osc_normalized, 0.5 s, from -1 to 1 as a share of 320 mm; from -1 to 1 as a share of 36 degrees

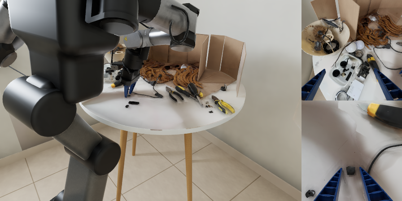R 282 50 15, -5 24 -97, 97 22 0, 37. L 332 312 193, 77 -23 -59, -26 -97 3, 101. Camera -418 -636 525, 69 54 -49, 62 -79 0

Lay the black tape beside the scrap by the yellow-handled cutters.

[0.003, 0.002, -0.003, 0.000, 0.000, 0.000, 0.27, 0.000, 0.000, 0.000, 0.000, 0.000, 0.000, -1.00]
